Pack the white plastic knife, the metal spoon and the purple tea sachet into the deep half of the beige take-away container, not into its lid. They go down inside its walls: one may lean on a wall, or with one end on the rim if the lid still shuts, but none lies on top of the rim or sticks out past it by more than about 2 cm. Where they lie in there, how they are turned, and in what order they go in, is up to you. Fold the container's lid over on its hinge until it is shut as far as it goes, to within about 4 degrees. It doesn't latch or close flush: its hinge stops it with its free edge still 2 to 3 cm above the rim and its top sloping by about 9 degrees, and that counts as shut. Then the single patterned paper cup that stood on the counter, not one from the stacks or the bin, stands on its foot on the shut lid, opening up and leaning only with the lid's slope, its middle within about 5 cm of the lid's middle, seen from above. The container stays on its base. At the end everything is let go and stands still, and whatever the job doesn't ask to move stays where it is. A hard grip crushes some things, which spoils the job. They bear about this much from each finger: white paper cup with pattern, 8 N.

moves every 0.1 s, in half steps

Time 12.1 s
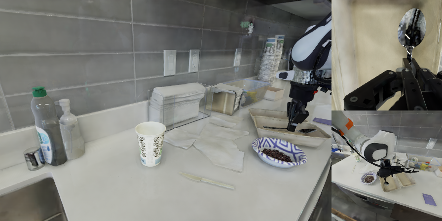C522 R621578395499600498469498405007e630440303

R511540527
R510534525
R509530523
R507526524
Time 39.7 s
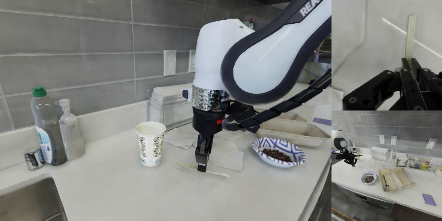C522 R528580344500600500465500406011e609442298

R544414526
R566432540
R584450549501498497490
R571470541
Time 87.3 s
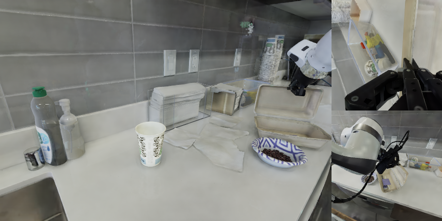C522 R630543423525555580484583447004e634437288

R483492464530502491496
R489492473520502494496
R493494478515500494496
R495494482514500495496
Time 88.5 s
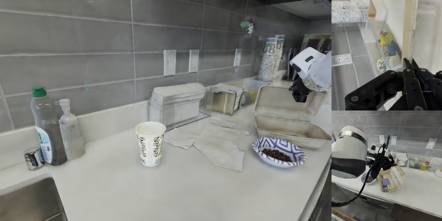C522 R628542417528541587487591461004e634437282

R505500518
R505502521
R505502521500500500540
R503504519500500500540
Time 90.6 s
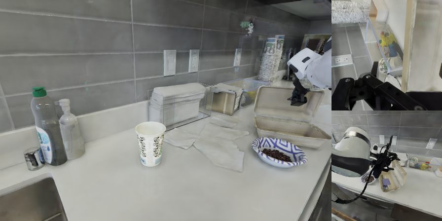C522 R628543420528540587488591461089e633437286

R505498497491504504500
R507498496483508507500
R504498495471508510500
R499496496461504514500
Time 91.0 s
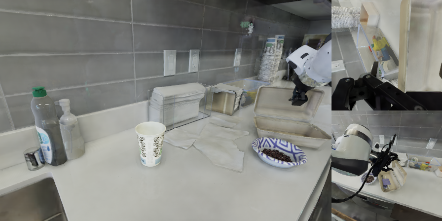C522 R629544419531551581483586452089e634437285

R498498497456500518500
R500500500455498519500
R504504502458498516500
R506506501467496512500
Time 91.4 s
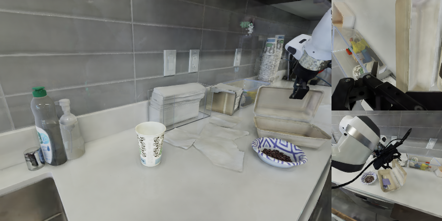C522 R628543419526570566475571434089e634437285

R504512502463496513500
R504516502463496513500
R499520498465496512500
R499524498459496511500
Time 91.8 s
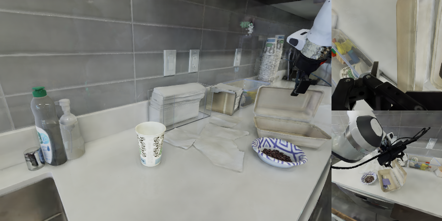C522 R629543419519582554470557424089e636437286

R499530503453498513500
R498532508447498514500
R501526519447496514500
R502522528447496512500
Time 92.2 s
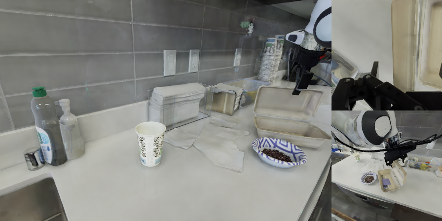C522 R630545420510594534466535413089e636438291

R504534531451496509500
R504548531455498509500
R501554523461498507500
R500552514466498504500
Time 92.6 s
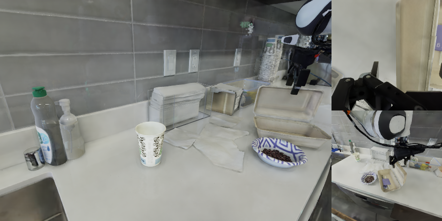C522 R631549423503599516465516407089e632440301

R495542496476498500500
R490534482483500500500
R486528461487500499500
R480524446490500500500
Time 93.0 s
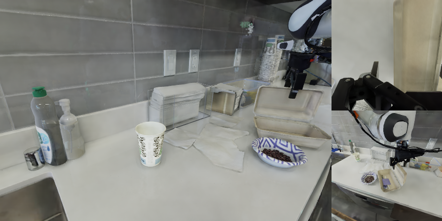C522 R630553423502599510466510406089e630441306

R474516426492500498500
R471506411494502499500
R468502396
R467502387
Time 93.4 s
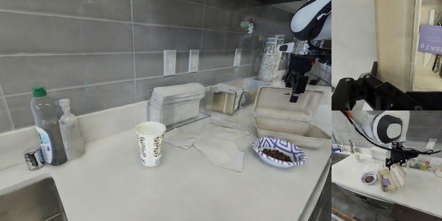C522 R626555414501600507467507406089e632440301

R466514383
R466526383
R475528406
R479536415
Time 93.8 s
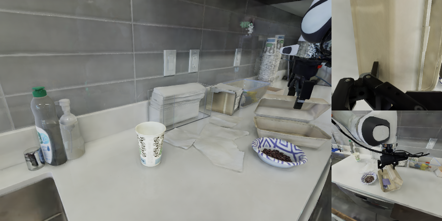C522 R621557401501600507467507406089e635438292

R483538429
R485540435
R486536444
R489532452
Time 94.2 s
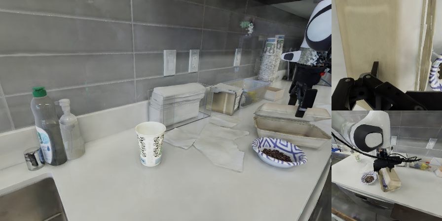C522 R619561395501600507467507406089e636438289

R492530460
R494526466
R494524470
R494522470
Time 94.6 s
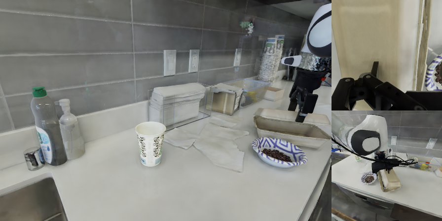C522 R618565392501600507467507406089e636437288

R494522470
R494524470
R495520475
R497514478
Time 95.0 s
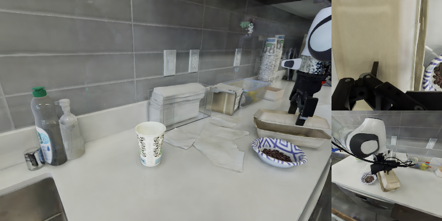C522 R618567390501600507467507406089e636437288

R497510481
R498508482
R498508482
R498508482
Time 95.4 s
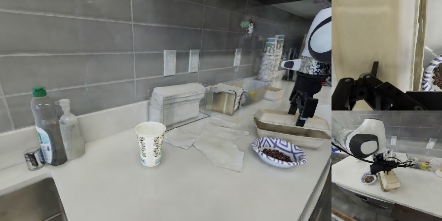C522 R618567390502600507467507406089e636437288

R497506485
R498504489
R502504492
R504504495
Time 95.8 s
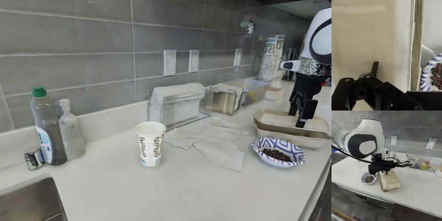C522 R617568388503600508466508406089e637437287

R505504497
R503504498
R503504498
R502504499
R502504499
R502504499
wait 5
R481460493
R459416489
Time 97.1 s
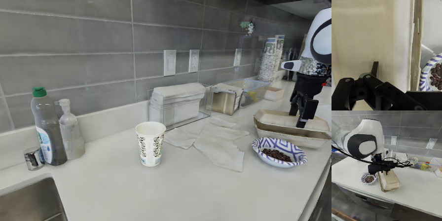C522 R617567388503600507465507406089e637437286

R432404486498496508500
R412400487502490518500
R410412489502488525500
R402438484500486529500
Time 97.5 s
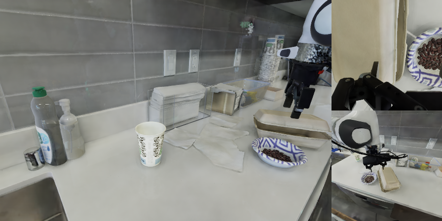C522 R606557385496600507468505406089e640437280

R399454484500484532500
R394468483501482533500
R416474487502484528500
R416478490504484531500
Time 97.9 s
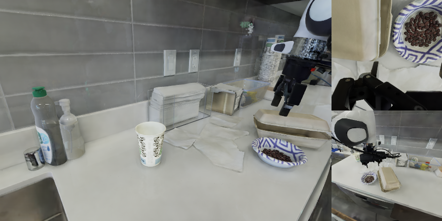C522 R593555382484599505473500404089e642438280

R410480491505482533500
R398480489506482537500
R418480493507484529500
R416482494509484530500
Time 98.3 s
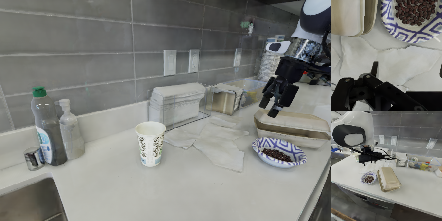C522 R581556379470595503479497402089e643438281

R411484493508484533500
R398484492508482536500
R418484497507484529500
R418486500507484529500
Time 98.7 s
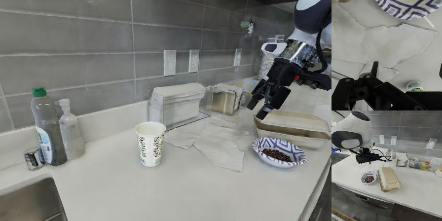C522 R569555375457590501486495401089e644438284

R412488502509484530500
R401488500508484533500
R418488505508486526500
R415488507508486526500
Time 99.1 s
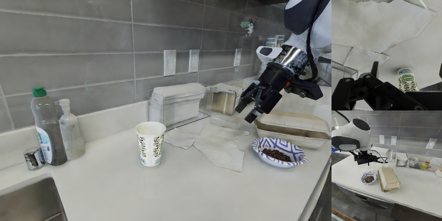C522 R559556372446584498493493401089e643438287

R406484511510484529500
R393484510511484534500
R411484515509486528500
R409486511509484528500
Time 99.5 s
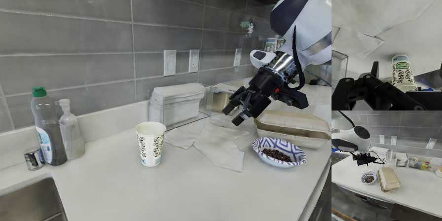C522 R548557369436576496499494400089e638438291

R400482510509482530500
R391480506508482533500
R406482511507484529500
R411482512508486526500
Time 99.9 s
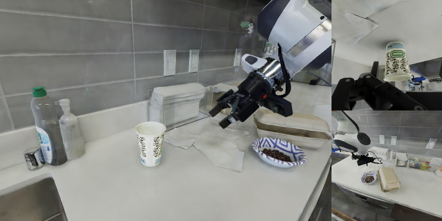C522 R536558366427568492506494400089e630438295

R420482513508488526500
R422480514508488526500
R430478514509490523500
R438478515509490520500
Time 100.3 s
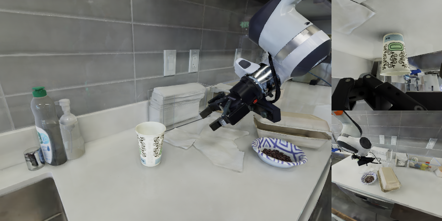C522 R529558365422562489511495401089e623439297

R442476515508492519500
R447476514507492517500
R449476513507494517500
R449476513507494517500
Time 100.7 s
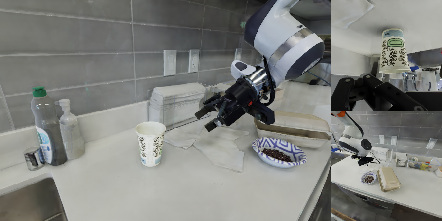C522 R526558365420559487513496401089e620440298

R449476513508494516500
R454476514508494516500
R460474515507496514500
R464474515508496512500
